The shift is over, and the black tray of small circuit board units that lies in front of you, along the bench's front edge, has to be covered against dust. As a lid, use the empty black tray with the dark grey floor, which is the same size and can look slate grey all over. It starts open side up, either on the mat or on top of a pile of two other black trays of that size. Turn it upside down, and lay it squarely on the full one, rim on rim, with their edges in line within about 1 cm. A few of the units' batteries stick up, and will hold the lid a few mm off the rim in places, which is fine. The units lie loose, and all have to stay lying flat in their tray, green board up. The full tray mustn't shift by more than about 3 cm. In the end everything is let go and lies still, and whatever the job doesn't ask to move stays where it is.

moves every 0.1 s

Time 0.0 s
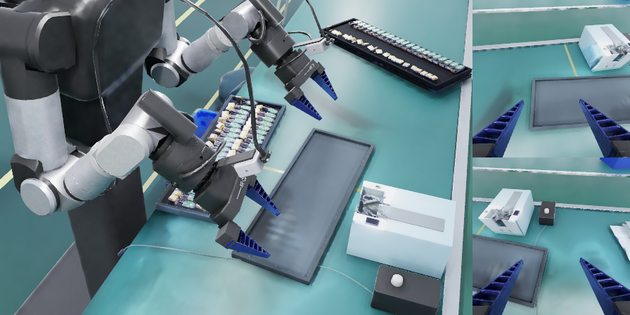C537 R515669416579559481478498402104e415664444 L553672521570559460452497412103e457665569

R502503502504502504500 L502502501501502504500
R504505504508503508500 L503504502502505508500
R509506507513505512500e538488474 L507504505503508512500e545485525
R512509508517507516500e546481468 L509507506503510516500e554478529
R513510507517507518500 L512507509505510517500
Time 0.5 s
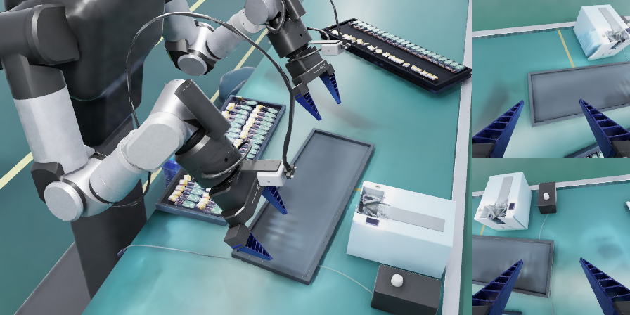C537 R517674419563577490468513406104e429658436 L554675522550573454442490419103e473659576

R512510509518507519500 L510507506504510518500
R512510509519508519500e529461448 L510507506504510518500
R509511504516508520500 L510508507504510518500e544464512
R510511507516507518500 L509507506503510517500e541461512
R509510507516506516500 L508508507504509516500
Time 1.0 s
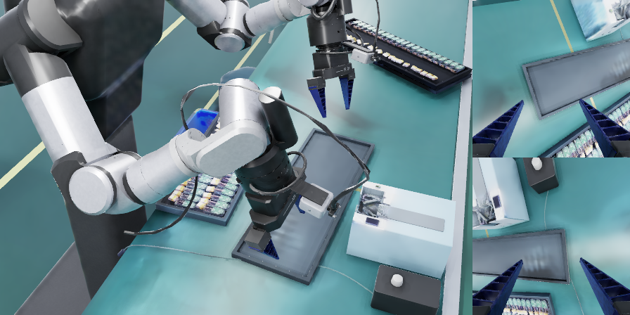C537 R523679425535593512449529419104e446642421 L558679525516587453433475430103e495643580

R507509506513506514500 L505507503503508514500
R506507504511505512500e519474492 L505504503503506512500
R504504503508503508500e511478490 L503503503502504508500e517475501
R502503499504503505500 L502502501501502505500e512479507
R501502501502501503500 L501503504502500503500
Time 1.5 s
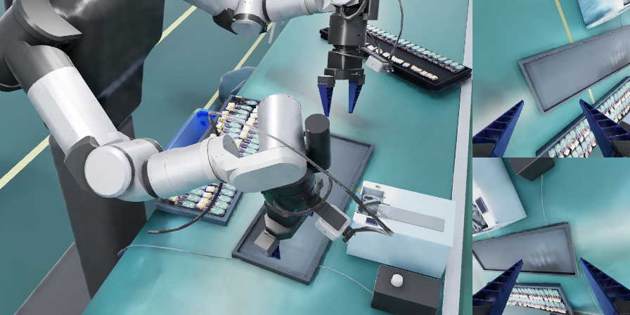C537 R525682426521595524439532427104e454633418 L560681526499590455432467435103e505632578

hold
hold
hold
hold
R505507499499500498500 L506507496499500499500
R510514498498500497500 L511514493499500497500
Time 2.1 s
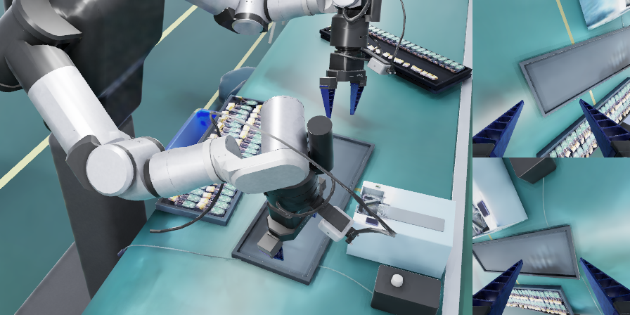C537 R527683426523595523440532427104e454632419 L562683525500589455432467435103e505631577

R513526496498500496500 L517525487498500496500
R517533494498500495500e497504500 L522532484498501495500
R510530496498500497500e497502498 L516530487498500497500e504499487
R503522496 L510525491499499498500
R500514498 L505518498
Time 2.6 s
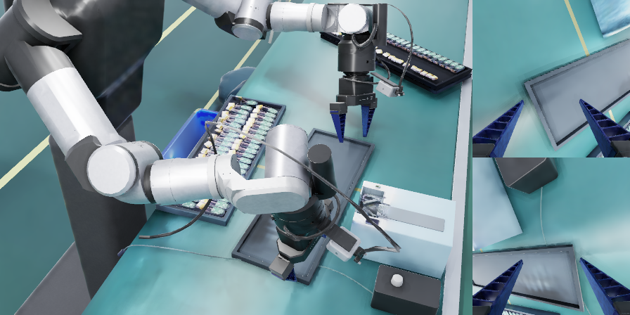C537 R533695425528594520442534426104e453634419 L570696520505588452430469436103e506632572

R499511500 L500512498
R500507501 L500507499
R499505500 L499506499
R499503500 L499503500
L499502500
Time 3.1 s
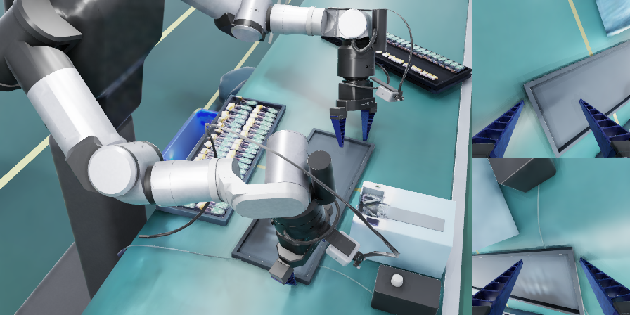C537 R533698425528594521442534426104e454635420 L570698519506588452430470436103e506632571

L499502500
L499502500
L499502500
L499502500
L499502500
L499502500
R501499502 L498499497
R502497504 L497497495
R503497507 L496497493
R503498507 L496499493
R502498508 L495499493
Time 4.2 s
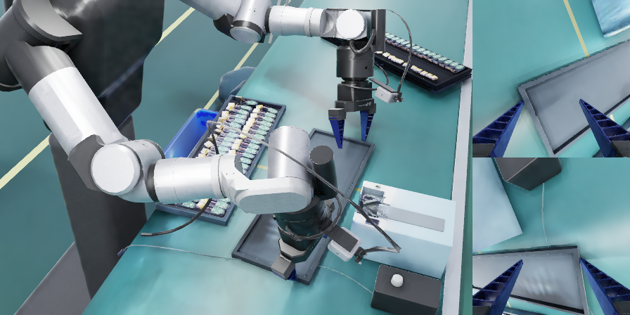C537 R534697427528594520442533426104e454635421 L569697517506588453430470435103e505634571

R502497507500500499500 L495498494499501499500
R501490507498500494500 L495493495496501494500
R499483508496500489500 L495487496494501490500
R499482519496497488500 L490486508494500490500
R499485529497495490500 L485488520494498492500
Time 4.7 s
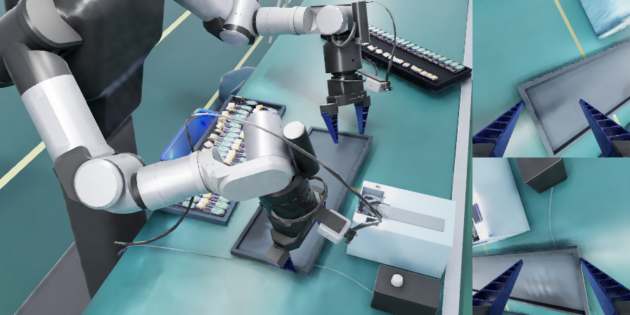C537 R533692430539591514446535423104e446641420 L566694521517584449427476436104e498640581

R500491526499496494500e491506498 L488492516496499496500
R498492526499496495500e492505498 L488492516496499495500
R498489529498496493500 L485489520495498493500
R499491526499496494500 L486494517497498496500
R498491527499496495500 L487493517497499496500
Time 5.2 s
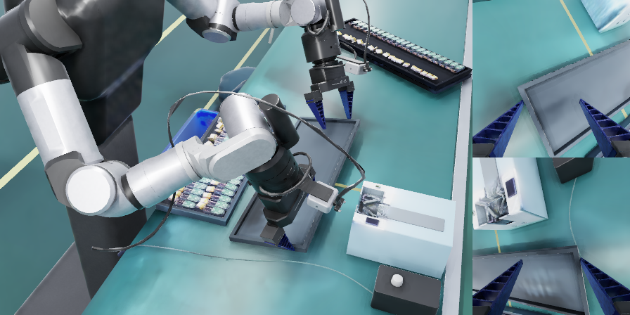C537 R531689440547588512453536419104e442645420 L561691533527580446428480433104e484644594

R498490531499496493500 L485490521496498494500
R498492528500496494500 L487493518497499495500
R497492527499496494500 L487492516497499495500
R497489532499496493500 L485490521496498493500
R497491528500496495500 L487494517497499495500
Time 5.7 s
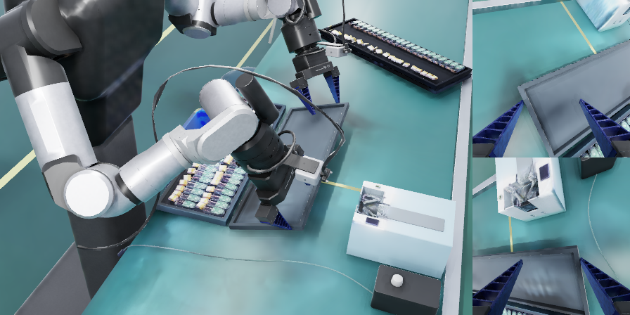C537 R530685451554583511460537416104e439649423 L556688544537575445429485431104e471646603

R494486516498497490500e484506496 L488489504495500491500
R489480511495499484500e470510494 L488483498493501485500
R484478513494498481500 L484483499492501482500
R483478515495498481500 L484483500492501482500e449514492
R481480515495498482500 L482484500492501483500
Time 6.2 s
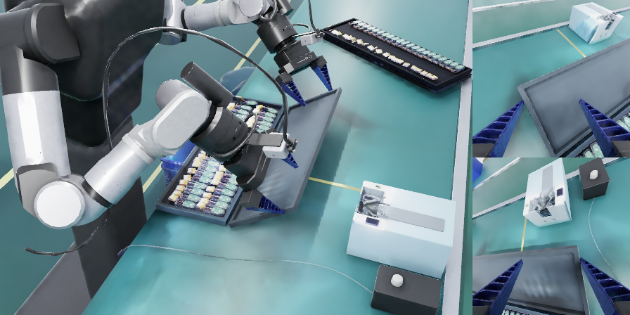C537 R525677454574567503470537412104e424654422 L551681547555557439427497432104e450651604

R482483515496497484500 L484486500493501485500
R487489514498497489500 L488490499495501490500
R487489513500498494500 L487489499497501495500
R485486513501498497500 L485486499498501497500
R486486512 L484486499
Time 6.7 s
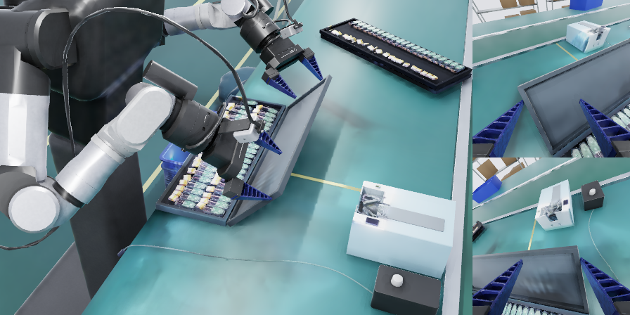C537 R518670457584554501477537410104e411656423 L545676550564543436427505431104e435652601

R488489512 L486488498
R493494510e498503505 L490492496
R497497508 L495495494
R499498506 L496497493
R499498506 L497497493
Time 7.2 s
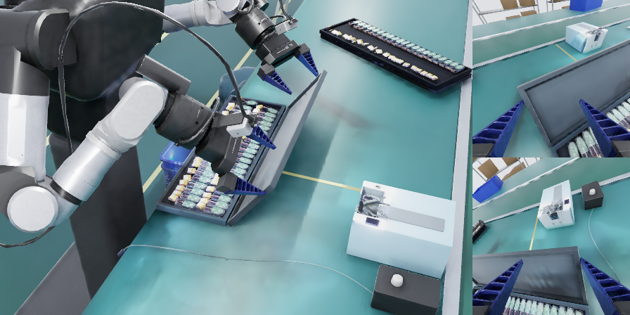C537 R515668458584554501478537410104e411657424 L542674551564543436428506431104e432651602

R500498506 L497497493
R500498506 L497497493
R500498506 L497497493
R500498506 L497497493
R496494508503499505500 L492493495499502503500
R492490509505499510500 L487489496500502505500
R489487511507499513500 L481486499503502509500
R487486512507498516500 L478484500504502512500
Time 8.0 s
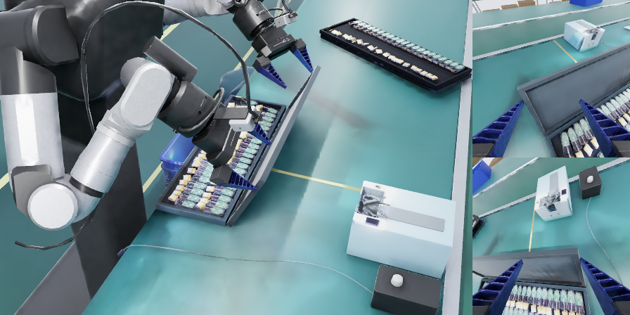C537 R510665460574567504471537412104e422655423 L537670553559551438428499431104e433647606

R484486513507498516500 L475485501505502513500
R483487512507499514500e538464468 L474485502505502514500
R481490512506499513500 L472486502505503515500
R480492511504498512500 L470488501505503516500
R478495513505498512500e515467478 L469491502505503515500
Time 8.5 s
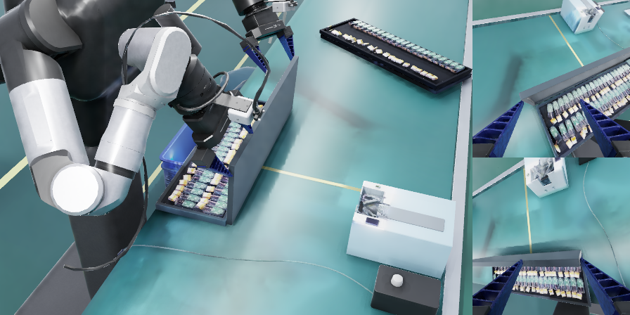C537 R499662464552584512460537416104e438640412 L525665558542571444430487430104e440635617

R476497513505498512500e511473483 L468493502504503514500
R476501513506499512500 L468497503504502515500
R476504514507499513500 L468500504504502516500
R475508514507500514500e500492494 L467504504504502516500
R475511514507500514500e498491492 L467508504504502517500
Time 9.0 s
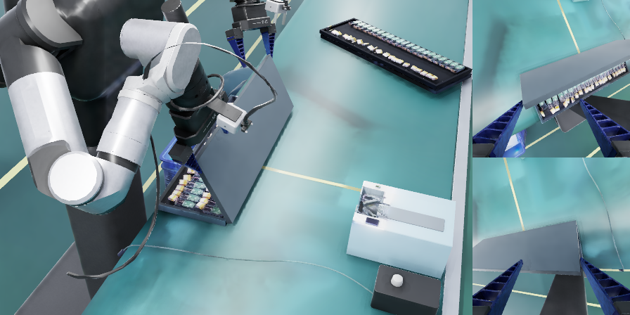C537 R485665469529593520451533419104e440633407 L510666562521585452435475428104e443626623

R476517513506499513500 L469513503504502515500
R477520513506500512500 L470517503503502514500
R478522513506500510500e488500493 L471519503502501511500
R479523514505500508500e487496490 L474520503501501509500
R482523511504500507500 L476522501500501508500e490493502
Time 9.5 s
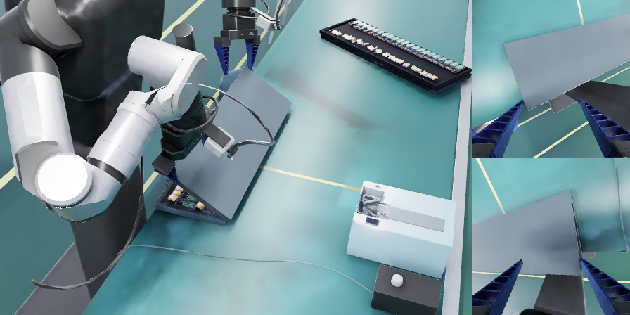C537 R473677473511596527445528421104e435633404 L498676567504591458441468426104e442622624

R484523510504500506500 L479522500500501507500e493492502
R488520509504500505500e491498495 L482520499500501507500
R491518508504500505500e495494493 L486517498500501506500
R495514507503500503500 L490513496499501504500
R497511506502500502500 L493510496499501503500
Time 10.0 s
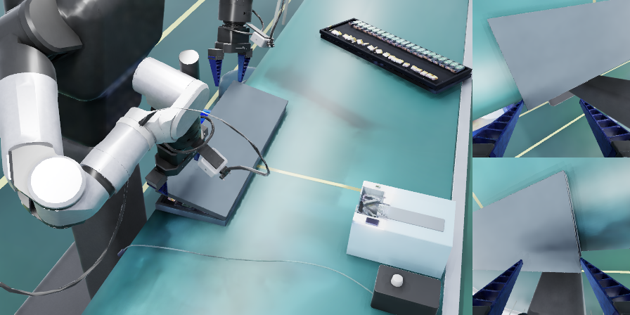C537 R468687475503595530443526422104e431633402 L492685569496592460443465425104e440621625

R499505506 L495505495
R500501506 L497501495
R501498505e501497498 L498499494
R501498505e501496498 L498498494
R502498505 L498498494
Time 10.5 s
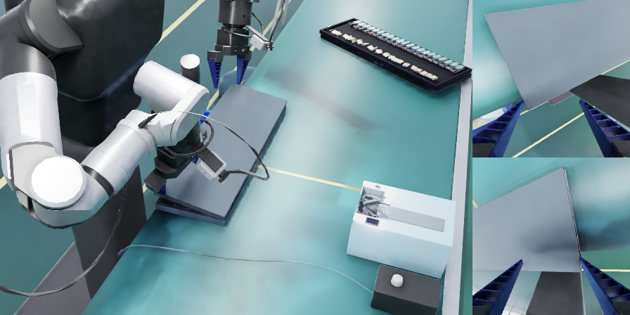C537 R467688475501595530443525422104e431633402 L491686569495592461444465425104e440621625

R502498505 L498498494
R503497504 L498498494
R503497504 L498498494
R503501504 L498502495
R504505504 L497506495
R504508504 L497509495
R504508504 L497510495
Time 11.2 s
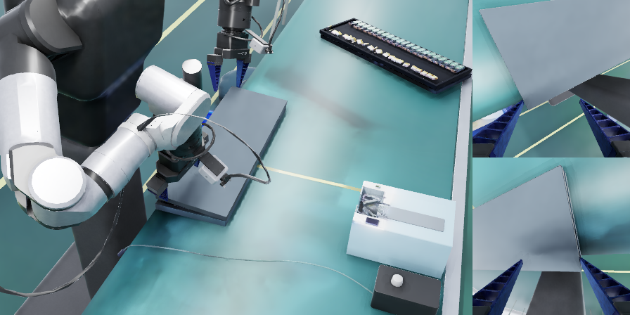C537 R468691475502595530443525422104e430634403 L491689569495592461444465425104e440622624

R502507505 L498508494
R502506505 L498506494
R501502505 L498502494
R502499505 L498500494
R502498505 L499499494
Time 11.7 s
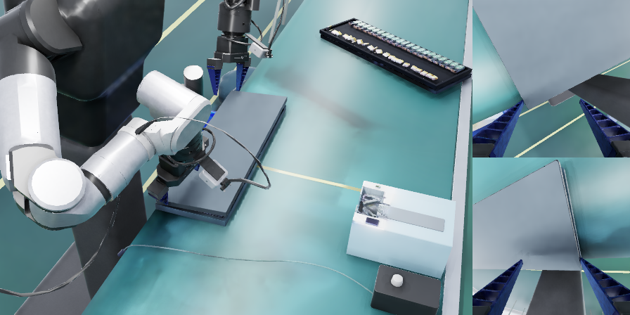C537 R468693475501595530443525422104e429635403 L491692569495592461444465425104e439623624

R502498505 L499499494
R502499505 L498499494
R502499505 L498499494
R502498505e502497498 L498499494
R502498505e502497498 L498499494
R502498505 L498499494
R502498505 L498499494
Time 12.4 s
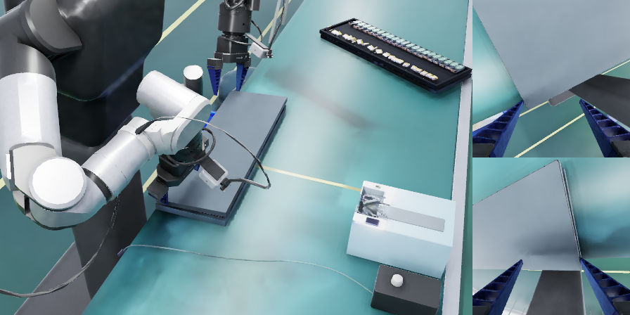C537 R468693475501595530443525422104e429634402 L491692569495592461444465425104e440623624

R501498501 L499499498
R500498498 L501499501
R499493489 L506492507
R499487481501501500500 L512487514
R505477479 L519477514
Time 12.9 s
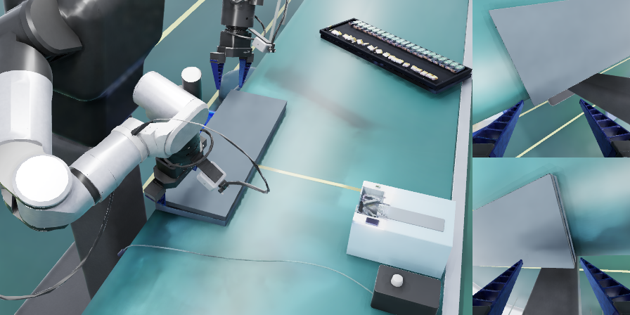C537 R467691471501595532443527422104e426631399 L493689572493591459443463427104e440622624

R510469481500500500500 L521469509501500501500
R512470483 L520470506
R511475485 L517475504
R507483490499501500500 L512483502
R505489493 L509488502e508484504
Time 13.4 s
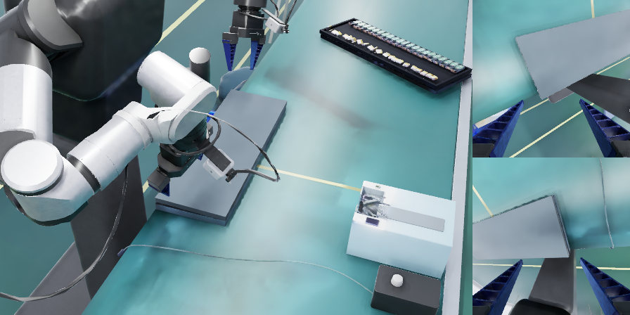C537 R471677465501595532443527422104e428623396 L501676574492591459444462427104e449616627

R502495496 L504494501e503486503
R502498497e500493497 L501499502
R501499498e500494498
hold
hold
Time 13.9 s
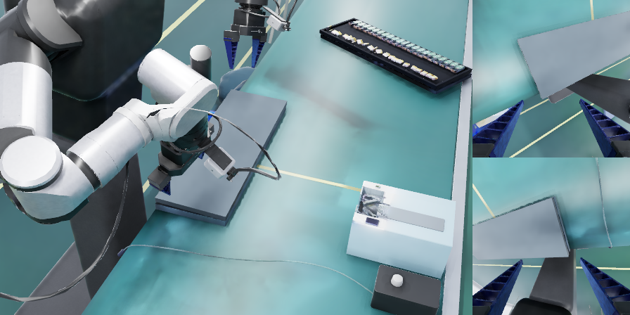C537 R471677464501595532443527423104e429621395 L501675575493591460444463426104e450613627

hold
hold
hold
hold
hold
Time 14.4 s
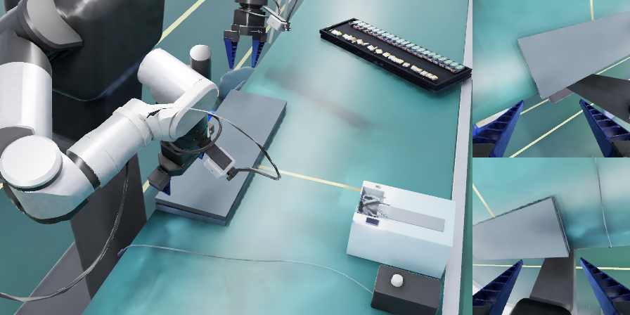C537 R471676464501595532443527423104e429621395 L501675575493591459444463426104e450613627

hold
hold
hold
hold
hold
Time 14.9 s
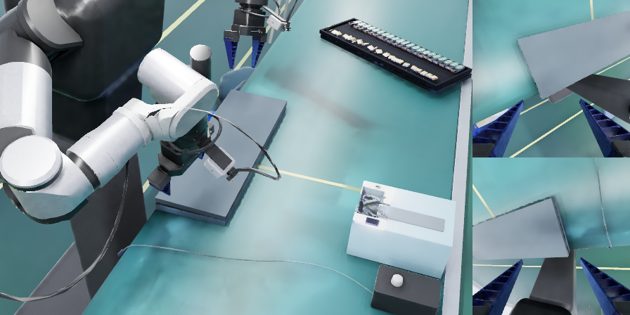C537 R471676464501595532442527423104e429621395 L501675575493591459444463426104e450613627

done
